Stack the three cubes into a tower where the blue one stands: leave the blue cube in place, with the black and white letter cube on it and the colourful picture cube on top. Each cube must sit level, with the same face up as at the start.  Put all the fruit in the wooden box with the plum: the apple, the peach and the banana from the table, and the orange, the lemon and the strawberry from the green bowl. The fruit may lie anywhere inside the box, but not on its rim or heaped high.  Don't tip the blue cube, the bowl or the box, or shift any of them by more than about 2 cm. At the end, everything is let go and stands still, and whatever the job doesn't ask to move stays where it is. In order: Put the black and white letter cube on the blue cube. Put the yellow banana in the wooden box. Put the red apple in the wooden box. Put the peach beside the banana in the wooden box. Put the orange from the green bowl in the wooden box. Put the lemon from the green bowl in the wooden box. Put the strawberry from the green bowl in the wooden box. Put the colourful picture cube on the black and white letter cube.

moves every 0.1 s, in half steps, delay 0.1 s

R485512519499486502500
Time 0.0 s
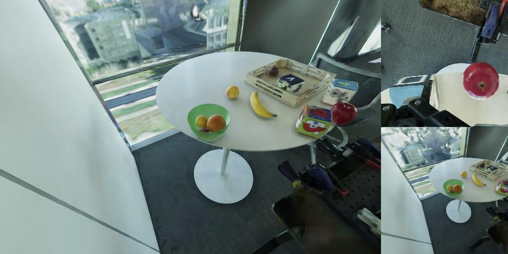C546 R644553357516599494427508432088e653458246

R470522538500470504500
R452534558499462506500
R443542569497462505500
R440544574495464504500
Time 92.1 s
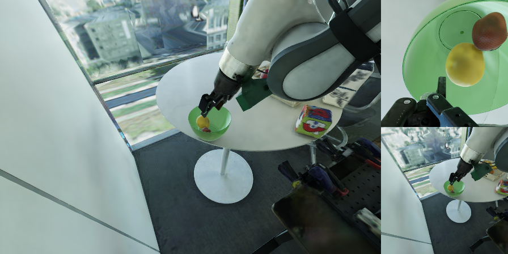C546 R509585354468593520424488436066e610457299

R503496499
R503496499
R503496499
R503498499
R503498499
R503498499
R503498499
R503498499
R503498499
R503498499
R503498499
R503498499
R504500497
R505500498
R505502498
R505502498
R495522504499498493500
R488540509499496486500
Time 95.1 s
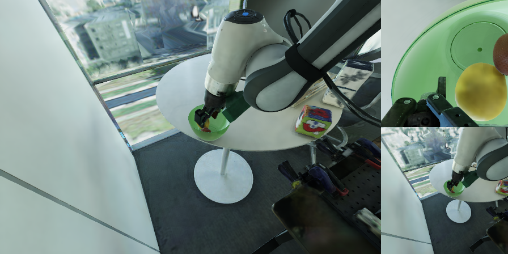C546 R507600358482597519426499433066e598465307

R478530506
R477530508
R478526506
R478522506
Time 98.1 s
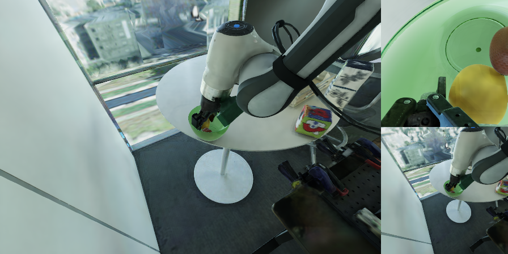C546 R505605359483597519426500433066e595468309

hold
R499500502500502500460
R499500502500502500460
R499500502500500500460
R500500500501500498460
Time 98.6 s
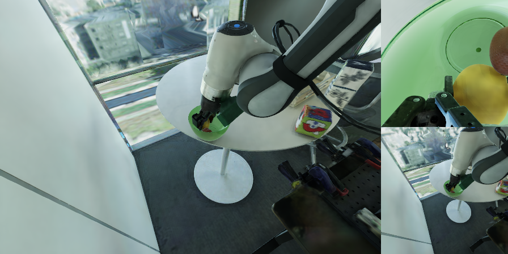C546 R505604359482597519425500433052e595468309

R500502500501500498460
R500502500501500498460
R500502500500500500460
hold
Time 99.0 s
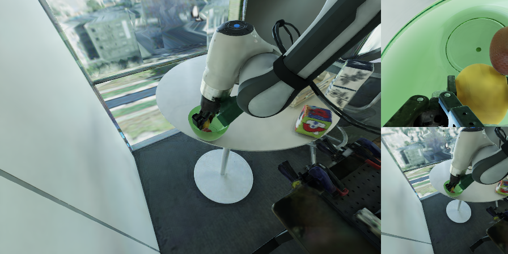C546 R505604359483597519425500433049e595468308

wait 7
R500486500
R500472500
R505438503498506499490
R510408503497514498490
R532376513494522499490
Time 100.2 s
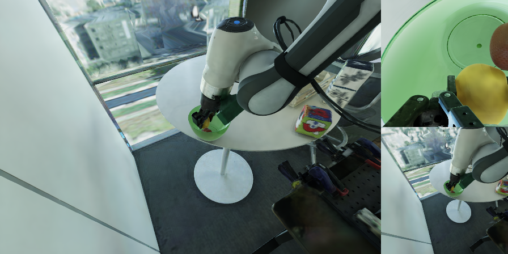C546 R505602359483597520425501434049e596467307

R550358521493528501490
R568378529492528502490
R583404528492524502490
R589432525490520501490
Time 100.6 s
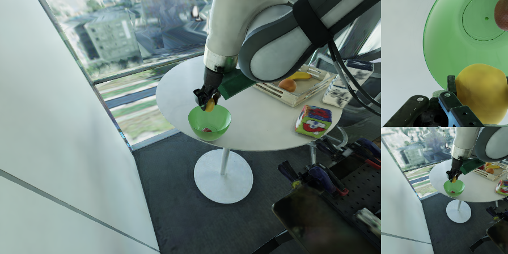C546 R511584365486597521416500445049e605460302

R568458513491514500490
R567470515493512501490
R569474520493512501490
R580476529492514502490
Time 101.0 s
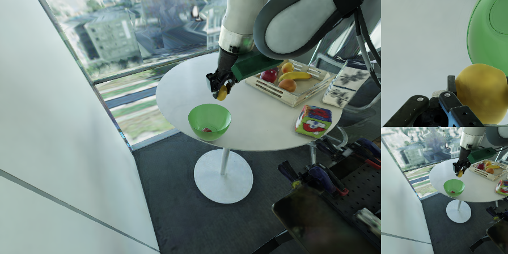C546 R521577369489597520411499454049e613456298

R567478524493512501490
R572480527495512502490
R575484526494514503490
R582486530492514502490
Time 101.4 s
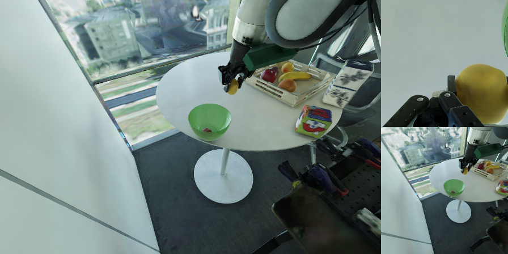C546 R532575374491598519407498462049e617454297

R567488524494510503490
R568488526495512502490
R570490526494512503490
R579492531492514502490
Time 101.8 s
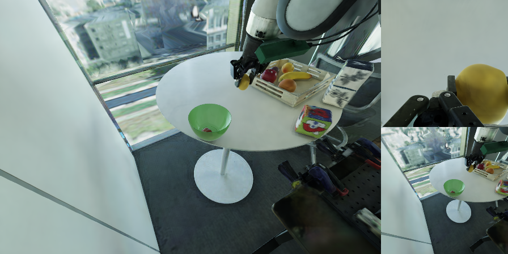C546 R543575380492598518405498470049e621453296

R564490524494512503490
R567490528494512503490
R568490529494512503490
R578490532494514503490
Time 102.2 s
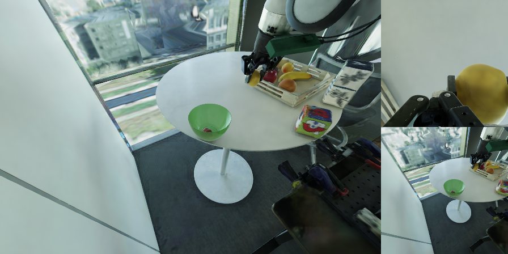C546 R554575385494598516402497478049e623452296

R563490526494510503490
R565490527494512503490
R567492528494512503490
R575492533494514503490
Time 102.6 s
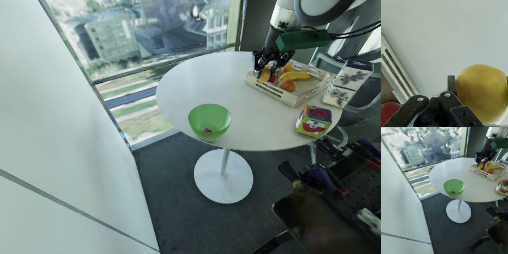C546 R565574390496599515401498487049e626452296

R561492527495512504490
R564490529495512504490
R566490530495514504490
R575490535494514503490
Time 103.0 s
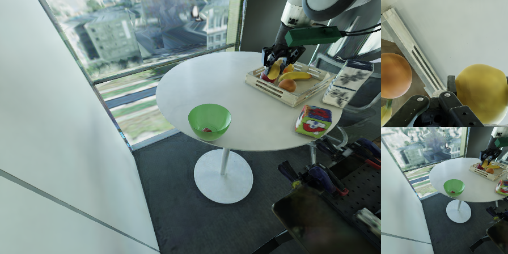C546 R576575396497599514400498495049e627452297

R556490527495510504490
R556492531495512504490
R558492535493514505490
R563492540493516505490
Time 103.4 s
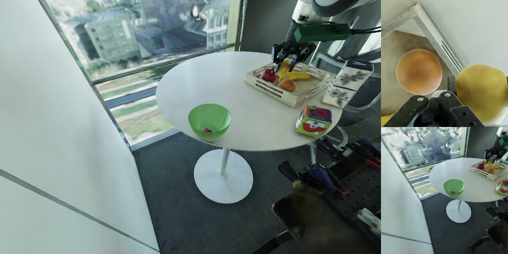C546 R586575400498599512400498504049e629452298

R571498549493518505490
R573504554494520503490
R563508551494518503490
R560518552494518503490
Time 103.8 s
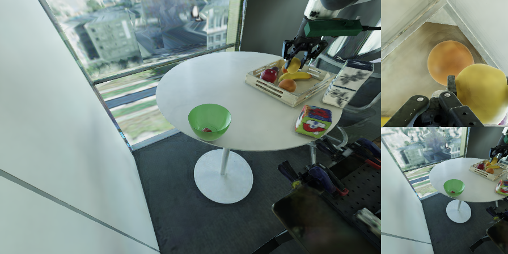C546 R599575405499599510401498515049e631452299

R561526555491522504490
R547524547494518503490
R548534550494520503490
R548542550494524503490
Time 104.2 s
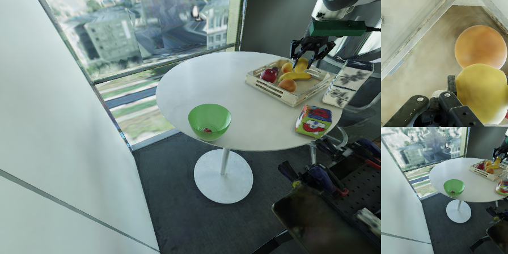C546 R609578410500600508403498526049e630454304

R544554548491528504490
R543564547492532502490
R531570543492534502490
R520572539494534503490
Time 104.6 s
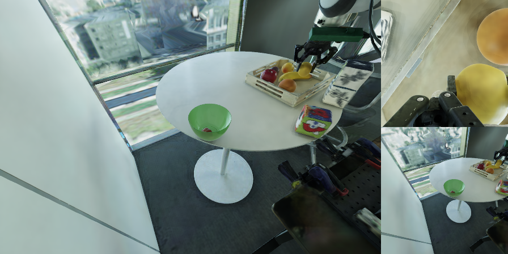C546 R617585413501600503408500539049e629456311

R507570536495530504490
R499562534498526503490
R496546532501520503490
R495538529501512503490
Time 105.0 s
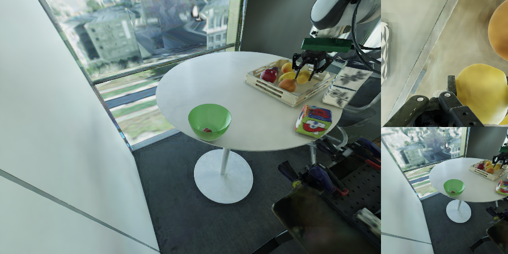C546 R620594414502600499414502551049e626460318

R493532528503508504490
R493528526503504504490
R493522526504504505490
R491520525504502505490
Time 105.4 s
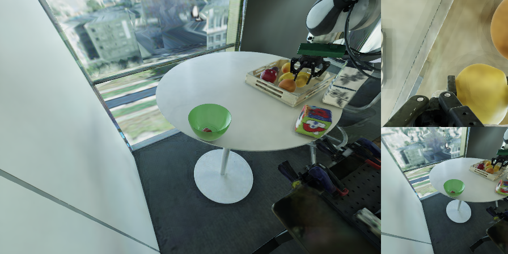C546 R620599415502600498416503554049e625462321

R491520525504502505490
R490522522504502505490
R490522522503502506490
R490524522503502506490
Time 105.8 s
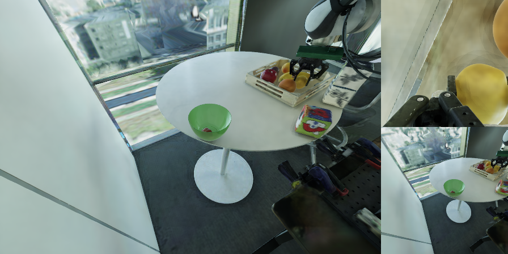C546 R620601415502600499416503554049e625463322

R490518522503500506490
R490514522
R490508522504500505516
R492506523504500505516
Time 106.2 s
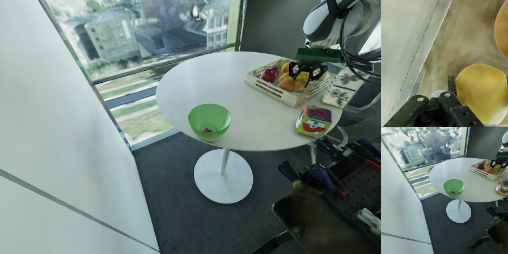C546 R620603415502600498417503555049e624464324

R492506523504500505516
R492506523504500505510
R492506518
R497506514
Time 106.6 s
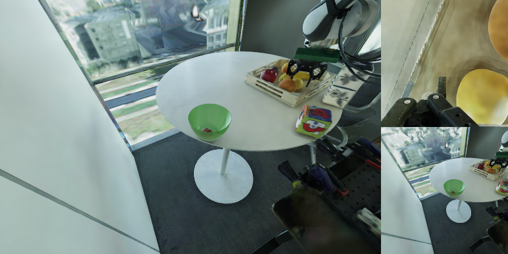C546 R619603416501600500417501556065e624464324

R499504506
hold
hold
hold
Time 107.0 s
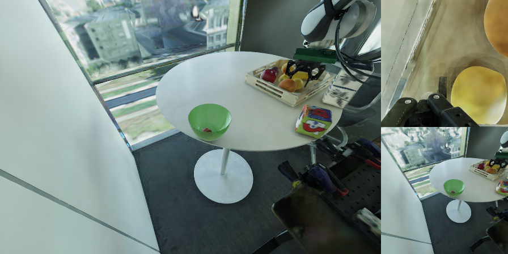C546 R619604418500600500417500555065e624465325

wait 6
R499468497
R497440496499498502500
R474404481
R453378462496494500500
R436390446496494500500
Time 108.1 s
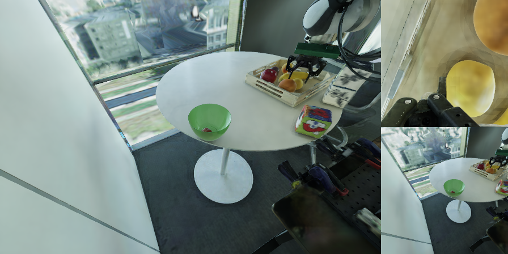C546 R617597419499600501416498554065e625463322

R427412434495496497500
R428440428495498497500
R452466434496498495500
R454480435497500494487
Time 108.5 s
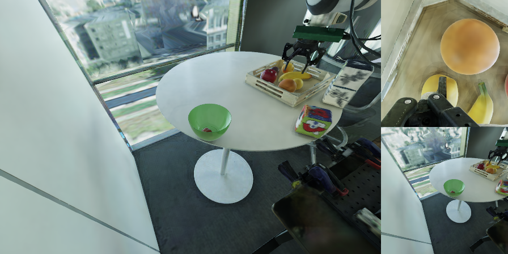C546 R605584413496600501414496551065e626457312

R452484434497500494487
R441484430497500494489
R452486439497500494500
R450488438497500494500
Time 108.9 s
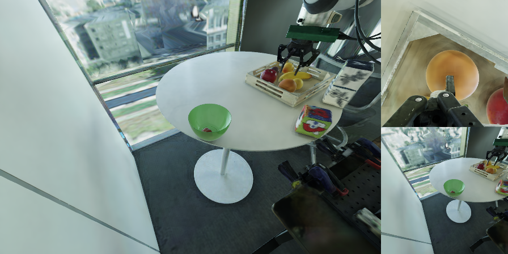C546 R595582407496600500413496550051e626456308

R448490437496500495500
R441492433496498495500
R454492442497500494500
R451494440497500494500
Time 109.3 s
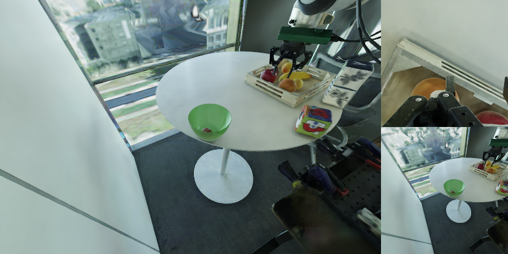C546 R585581400495600500412496548051e625455305

R447494438497500494500
R440496435497500494500
R454496442498500495500
R453496441
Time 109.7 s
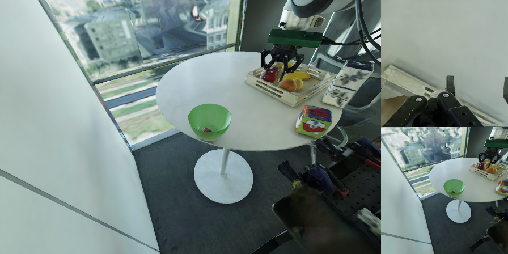C546 R574581393495600499411496546051e624454303

R450496442498500495500
R442496440
R453496449
R451496448498500495500
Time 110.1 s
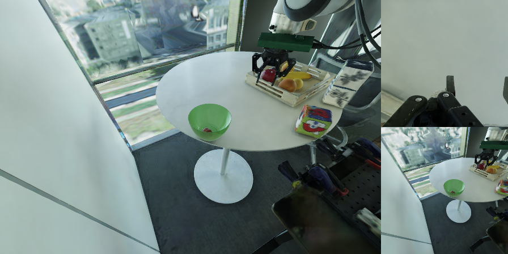C546 R564580386494600498411496545051e622454301

R450496447
R440496444500500496500
R451496452
R447496452500500496500
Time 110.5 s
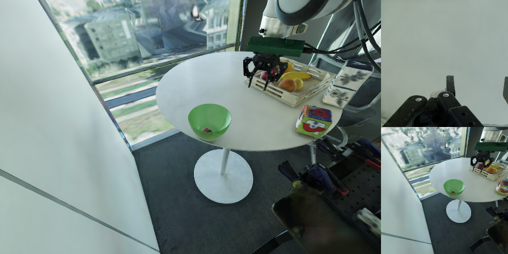C546 R555580379494600497410496543051e620454300

R443496454
R432496453499500497500
R444498462
R439500461500500496500
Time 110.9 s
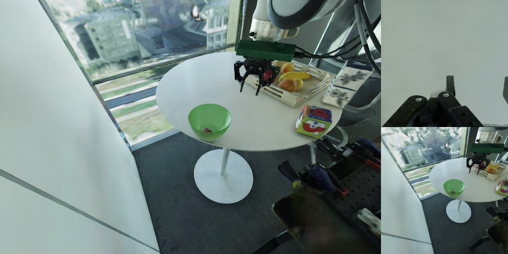C546 R545580372494600497409496541051e619454299

R435504461
R426506456500500496500
R439508466
R437510465498500495500
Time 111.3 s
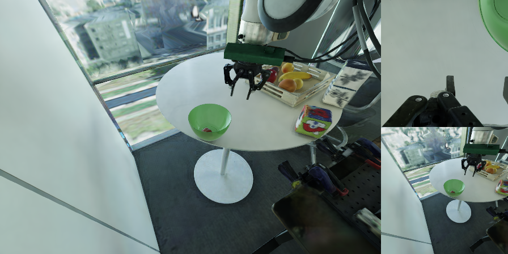C546 R535579365493600497408495540051e616455298

R434510466
R426512461500500496500
R439510466
R439512466
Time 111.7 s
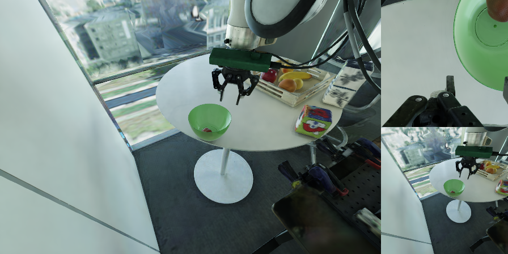C546 R525579359492600496408494538051e613456299

R445514471500500496500
R447514475
R453514478501500494500
R460514482501502494500
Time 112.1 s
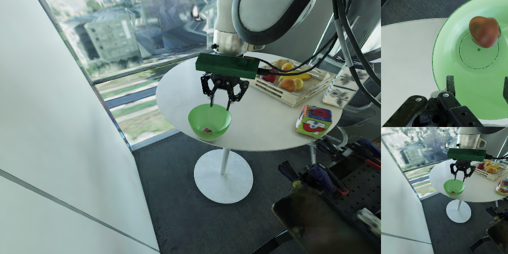C546 R517580354491599495407494537051e609457299

R472512489501502494500
R479514493501502494500
R484514496502502492500
R484516496502502492500
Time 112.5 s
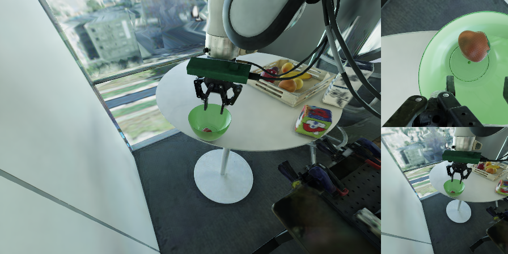C546 R512581351491599495407493536051e607458300

R483516493502502492500
R483516493501502494500
R483516493501502494500
R489514496503502495500
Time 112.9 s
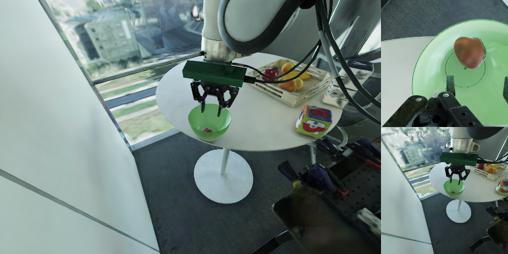C546 R510582350491599494407494536051e605459301

R492512498503502495500
R495510502504502493500
R496508503503504495500
R496508503503504495500
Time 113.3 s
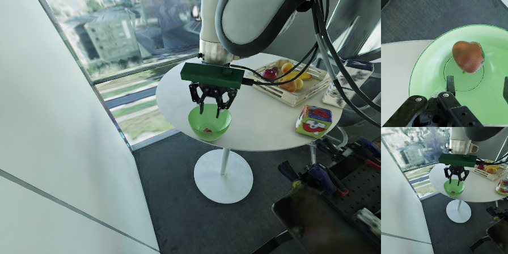C546 R509583349491599494407494535051e604460301

R498508503503504495500
R499508502503502495500
R501506503
R501502503
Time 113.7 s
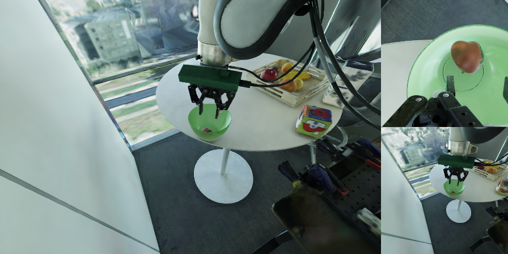C546 R508584349492600495407495536051e603460301

R503500504
R503498502
R504498500
R504498497
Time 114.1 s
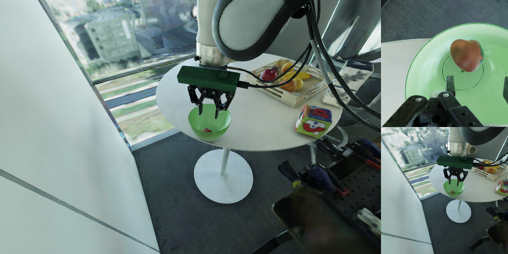C546 R508584349493600495407495537051e603461302

R504498497
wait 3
R503520502494496506500
R505544503487492511500
R503564502481490517500
R501580503477490521500
